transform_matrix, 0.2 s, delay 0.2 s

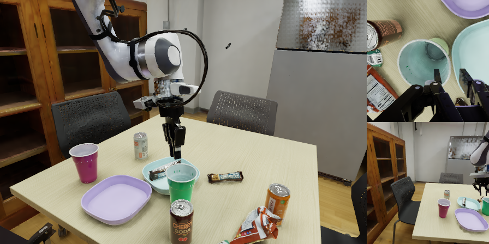R 514 -98 154, -19 -19 -96, 68 68 -27, 30. Camera -14 -329 481, 87 34 -36, 38 -93 2
matrix: -0.706 0.683 -0.188 0.514 0.709 0.678 -0.194 -0.098 -0.005 -0.270 -0.963 0.154; gripper: 0.030

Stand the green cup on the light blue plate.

matrix: -0.707 0.681 -0.192 0.514 0.708 0.679 -0.194 -0.100 -0.002 -0.273 -0.962 0.135
